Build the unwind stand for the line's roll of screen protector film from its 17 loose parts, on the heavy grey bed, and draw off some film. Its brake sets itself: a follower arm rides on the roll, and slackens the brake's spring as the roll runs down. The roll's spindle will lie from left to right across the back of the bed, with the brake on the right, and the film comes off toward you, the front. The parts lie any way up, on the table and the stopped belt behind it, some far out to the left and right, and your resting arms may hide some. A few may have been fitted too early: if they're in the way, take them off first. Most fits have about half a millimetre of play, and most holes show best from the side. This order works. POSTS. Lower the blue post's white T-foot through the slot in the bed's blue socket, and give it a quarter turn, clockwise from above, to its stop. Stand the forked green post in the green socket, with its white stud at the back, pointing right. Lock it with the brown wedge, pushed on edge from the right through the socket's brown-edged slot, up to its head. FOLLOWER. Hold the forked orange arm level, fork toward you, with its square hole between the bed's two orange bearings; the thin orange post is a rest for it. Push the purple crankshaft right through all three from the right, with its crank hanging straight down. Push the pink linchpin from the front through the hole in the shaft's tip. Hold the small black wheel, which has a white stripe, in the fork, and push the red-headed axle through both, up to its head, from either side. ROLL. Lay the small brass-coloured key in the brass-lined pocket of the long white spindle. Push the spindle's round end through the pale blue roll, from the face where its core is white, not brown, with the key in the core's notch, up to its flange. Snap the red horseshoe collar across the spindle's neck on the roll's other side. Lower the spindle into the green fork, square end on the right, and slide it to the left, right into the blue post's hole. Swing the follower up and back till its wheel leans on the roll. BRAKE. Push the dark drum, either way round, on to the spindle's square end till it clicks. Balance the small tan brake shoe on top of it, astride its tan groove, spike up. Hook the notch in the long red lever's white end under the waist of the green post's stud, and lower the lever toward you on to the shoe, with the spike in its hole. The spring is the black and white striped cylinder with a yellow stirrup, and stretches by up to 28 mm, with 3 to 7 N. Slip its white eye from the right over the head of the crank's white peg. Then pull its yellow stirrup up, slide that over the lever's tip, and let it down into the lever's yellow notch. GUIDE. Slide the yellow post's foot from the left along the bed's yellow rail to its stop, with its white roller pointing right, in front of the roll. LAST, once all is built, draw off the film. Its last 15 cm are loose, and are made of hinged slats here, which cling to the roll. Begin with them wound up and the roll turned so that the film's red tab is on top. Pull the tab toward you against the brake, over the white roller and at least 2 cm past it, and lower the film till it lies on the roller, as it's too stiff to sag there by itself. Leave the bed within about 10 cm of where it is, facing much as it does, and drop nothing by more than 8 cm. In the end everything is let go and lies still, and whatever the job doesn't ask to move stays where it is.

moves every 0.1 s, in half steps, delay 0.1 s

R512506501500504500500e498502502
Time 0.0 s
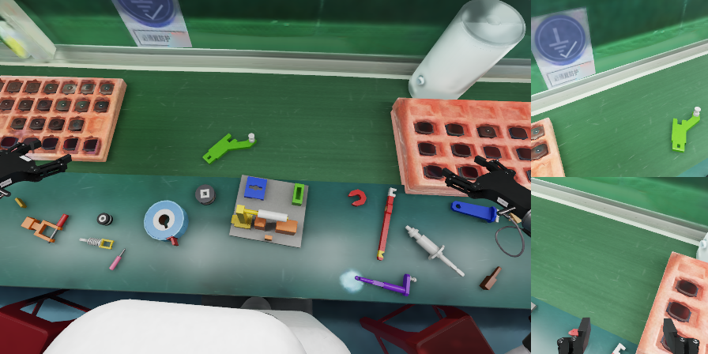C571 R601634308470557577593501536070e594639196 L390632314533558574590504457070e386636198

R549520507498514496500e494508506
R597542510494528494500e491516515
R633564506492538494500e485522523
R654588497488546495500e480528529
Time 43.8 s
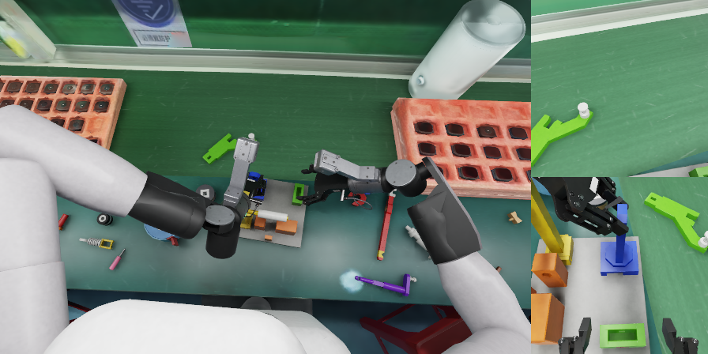C571 R524681312428568515521501598069e602633228 L494679318520573566596499471031e421582290

L500498500500506500490
hold
hold
L502498498500516500490
L502498498500532500490
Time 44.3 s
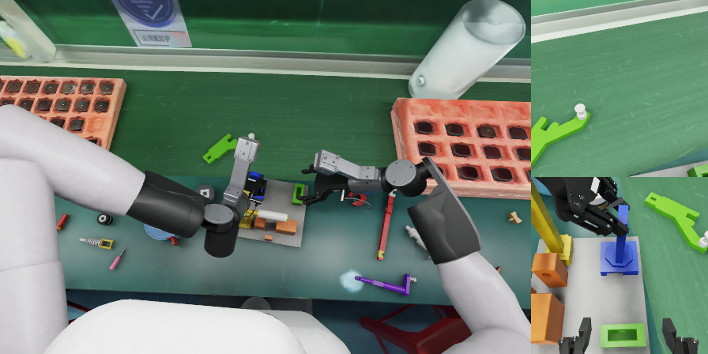C571 R524681312428568515521501598069e602633228 L494679318523573564594499467031e420581290

L500500500500500500490
L500500500500500500490
L506500500500508500490
L498498500
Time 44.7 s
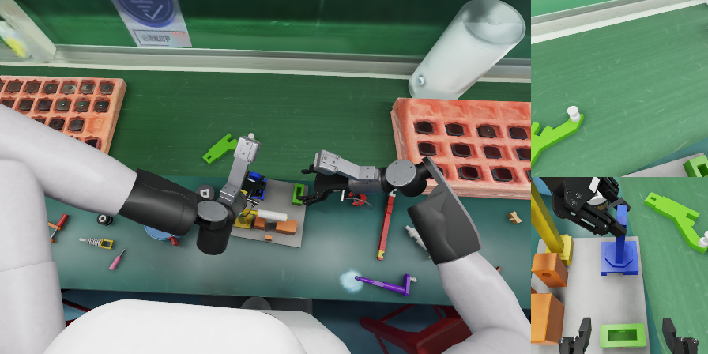C571 R524681312428568515521501598069e602633228 L494679317527573562592499460032e418580289

hold
hold
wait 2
L500498500500516500490
L502498500500530500490
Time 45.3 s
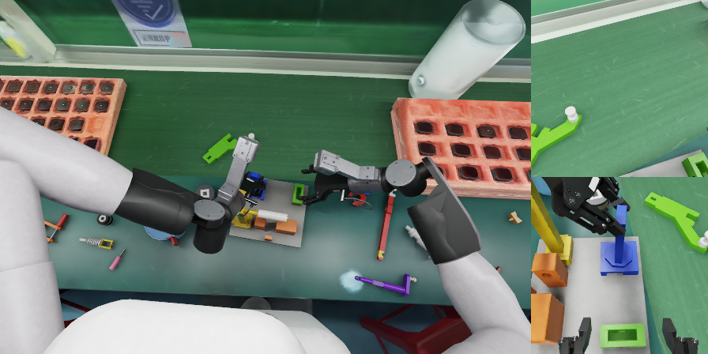C571 R524681312428568515521501598069e602633228 L494679317530573561590499457032e415579288

L500498500500536500490e439498478
L500498500500538500490e432508474
L502498500500534496490
L500498500500534498490
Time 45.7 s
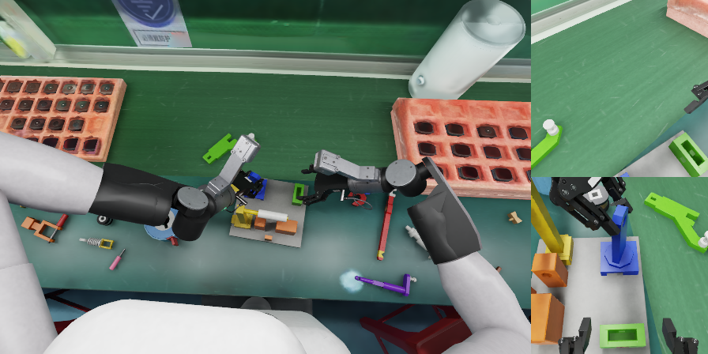C571 R524681312428568515521501598069e602633228 L494679317544574551576500435032e406577284

L500498500500536500490
L500498500500536500490e454512475
L500498502500536498490e450524473
L502498502500534496490
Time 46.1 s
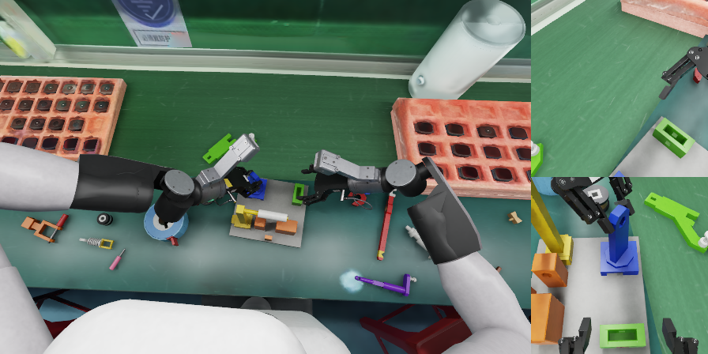C571 R524681312428568515521501598069e602633228 L494679316556574538556500417032e399576280

L502498502500534498490
L500498502500536500490e483512491
L500498502500536500490e481520491
L502498502500534498490
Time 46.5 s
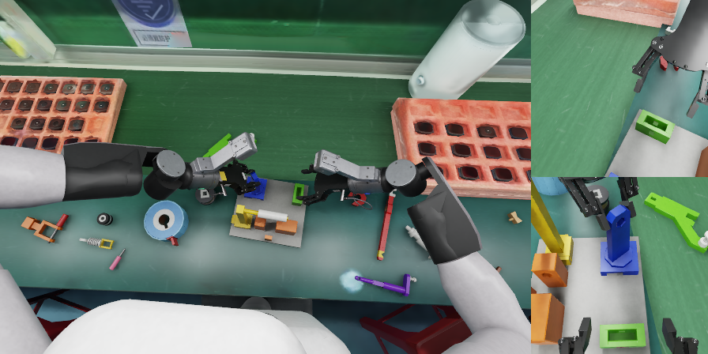C571 R524681312428568515521501598069e602633228 L494679315564574522532500405031e395577278

L504498502500536498490
L504498502500536498490e504520506
L504498502500536500490e502526506
L504498502500536498490
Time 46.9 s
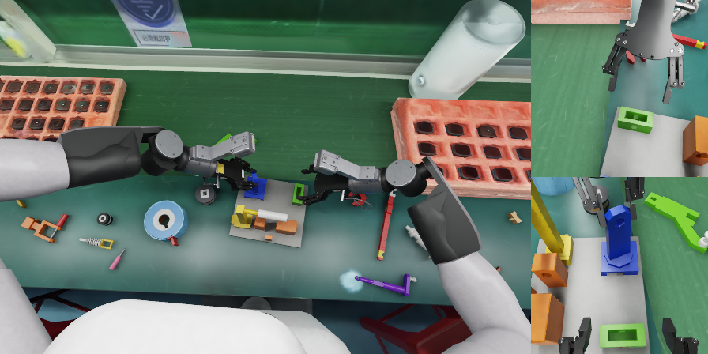C571 R524681312428568515521501598069e602633228 L494679315567574504506500400031e395580278

L504498502500530498490
L504498502500522498490
L504498500500516498490e504520506
L504498500500516500490e502524504
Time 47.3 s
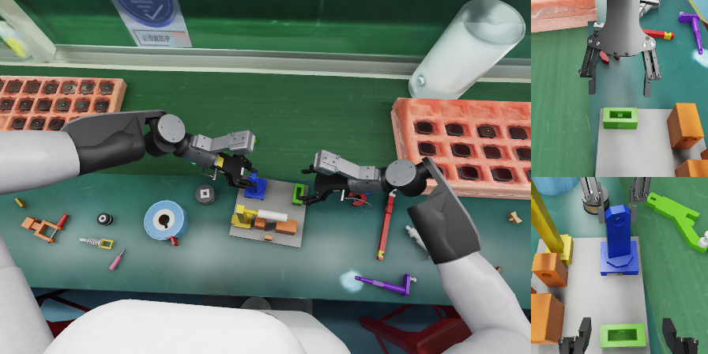C571 R524681312428568515521501598069e602633228 L493679315567574491486500401031e398582280

L506498502500514498490
L506498500500514498490
L504498500500508498490
L504498500
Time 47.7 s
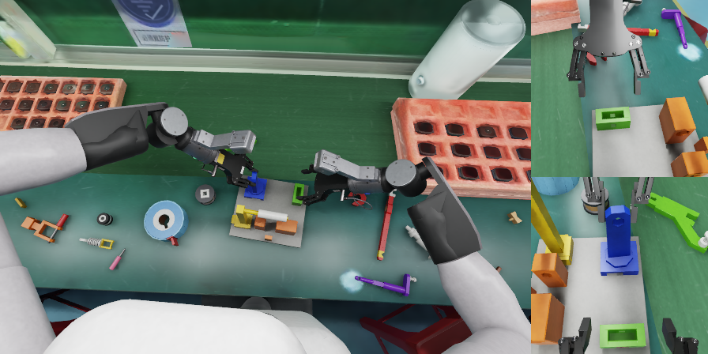C571 R524681312428568515521501598069e602633228 L493679315566574484477500403031e398585281

L504498500
L506498500
L506498500
L504498500
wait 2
L502498500500500500524
L502498500500500500524
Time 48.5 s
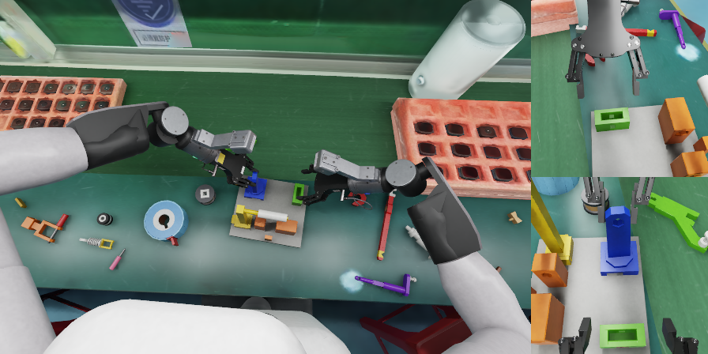C571 R524681312428568515521501598069e602633228 L494679315566574484476500403033e399585281

L500500500500500500519
hold
hold
hold
